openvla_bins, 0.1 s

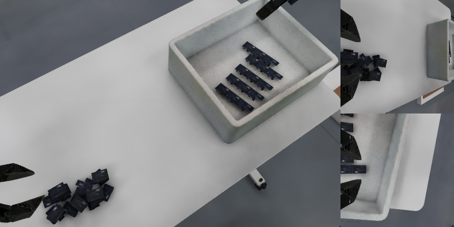R 257 -279 875, -31 16 94, 69 -64 33, 37. L -290 158 699, 62 -5 79, 54 75 -38, 59. Camera 834, 0 -46 -89

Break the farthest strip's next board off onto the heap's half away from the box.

done
